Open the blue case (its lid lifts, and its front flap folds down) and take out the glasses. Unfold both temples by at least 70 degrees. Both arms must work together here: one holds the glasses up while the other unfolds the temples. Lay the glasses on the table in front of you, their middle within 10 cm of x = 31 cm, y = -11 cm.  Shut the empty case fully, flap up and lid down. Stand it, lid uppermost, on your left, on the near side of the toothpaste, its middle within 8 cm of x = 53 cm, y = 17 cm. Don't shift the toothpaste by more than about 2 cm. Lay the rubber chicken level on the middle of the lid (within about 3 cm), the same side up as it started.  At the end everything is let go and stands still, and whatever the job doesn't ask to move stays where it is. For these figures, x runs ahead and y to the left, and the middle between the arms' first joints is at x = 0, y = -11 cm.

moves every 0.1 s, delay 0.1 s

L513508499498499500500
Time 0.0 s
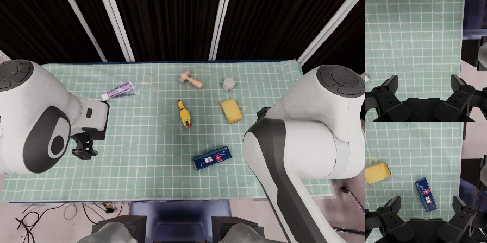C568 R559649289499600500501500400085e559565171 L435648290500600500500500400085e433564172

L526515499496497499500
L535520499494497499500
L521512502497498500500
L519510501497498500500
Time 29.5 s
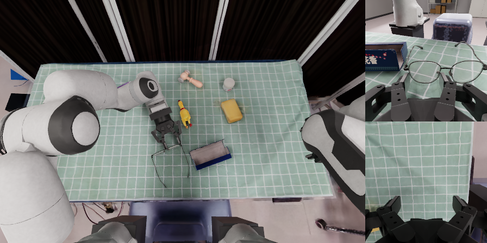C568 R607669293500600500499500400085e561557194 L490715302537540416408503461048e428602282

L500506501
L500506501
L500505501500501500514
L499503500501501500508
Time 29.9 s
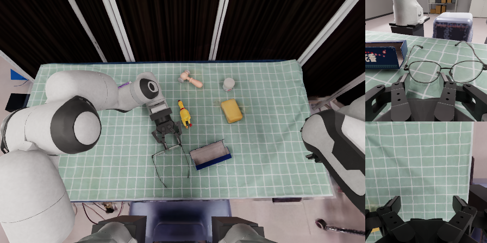C568 R607669293500600500499500400085e561557194 L490717302537540416408503461048e429604283

L499502500501501500508
hold
hold
hold
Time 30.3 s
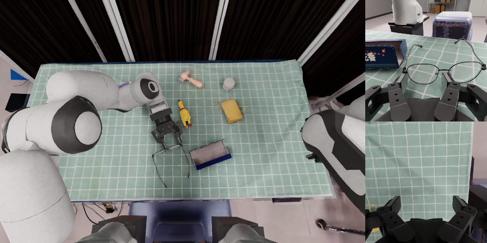C568 R607669293500600500499500400085e561557194 L490717302537541416408504461056e429604283

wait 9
L498498505
L496495510
L494489516
L493485518
L493470517
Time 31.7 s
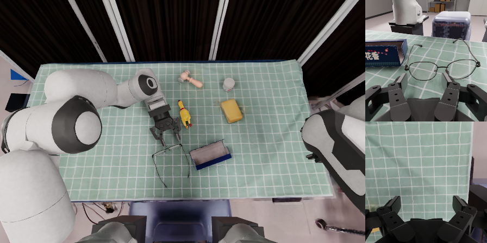C568 R607669293500600500499500400085e561557194 L488714307537541417408504462056e429603283

L494456514
L503460506500494506529
L511475499502488512529
L515490492503486513525
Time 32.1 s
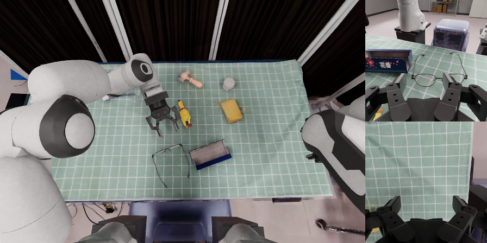C568 R607669293500600500499500400085e561557194 L487700312538544419410498457064e428596279

L514489492503486513517
L515488496503486514509
L516491494503486514500
L519497492503486513500
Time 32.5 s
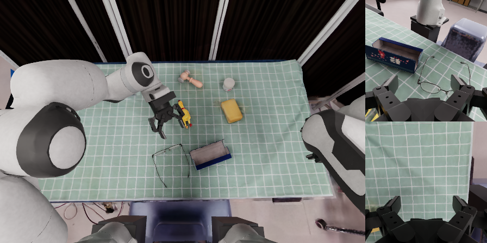C568 R607669293500600500499500400085e561557194 L492695310543554428421485441085e431584270

L519500493503486513500
L519500494503486514500
L520500493502486514500
L521500493503486513500
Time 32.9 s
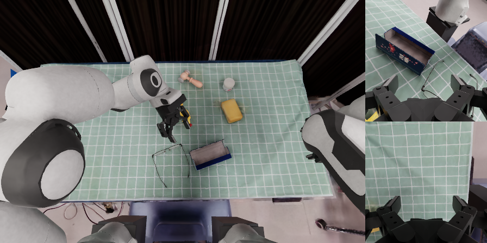C568 R607669293500600500499500400085e561557194 L501695307544567440441472424085e436575261

L520501493503486513500
L519501494503486514500
L520501493503487514500
L520501494503487514500
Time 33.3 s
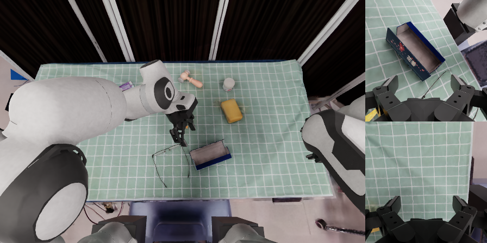C568 R607669293500600500499500400085e561557194 L509695305540578452464465413085e442569253

L519501493503486514500
L518502494503486514500
L517503494503487514500
L517506494502487514500
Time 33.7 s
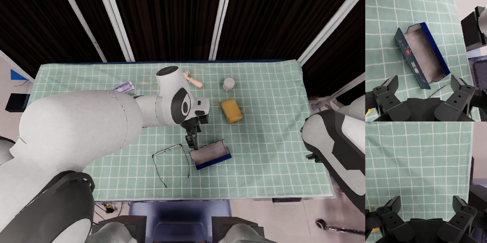C568 R607669293500600500499500400085e561557194 L517695302532587463490464407085e447567247

L517507495502486514500
L514509496503487513500
L512509497503490511500
L509509498502492509500
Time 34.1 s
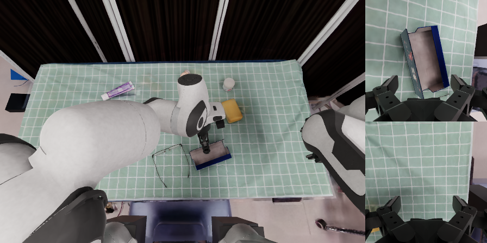C568 R607669293500600500499500400085e561557194 L524698300521593471514468406085e452567245

L505505500500495505500
L505504501500496504500
L505504500500495505500
L507505498501495506500
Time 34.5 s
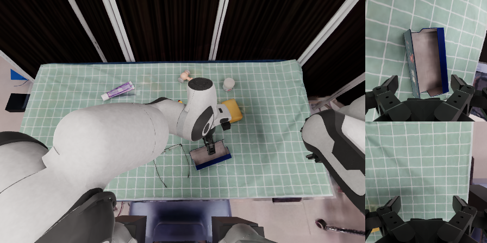C568 R607669293500600500499500400085e561557194 L526700300515595473524470408085e454568246

L508505498501495505500
L505505500501495505500
L504505500500496504500
L504503500
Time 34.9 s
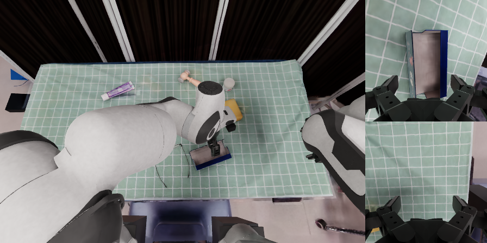C568 R607669293500600500499500400085e561557194 L528701299510596476532474409085e456569246

L502501500
hold
hold
hold
